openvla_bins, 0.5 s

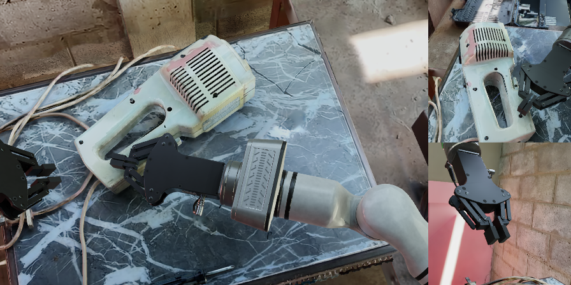R -120 24 757, -97 -18 18, 22 -94 26, 3. L -193 39 697, 60 0 80, 44 83 -34, 13. Camera 790, 0 -38 -93

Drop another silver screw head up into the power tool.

128 129 131 128 128 128 0 128 128 128 128 128 128 49
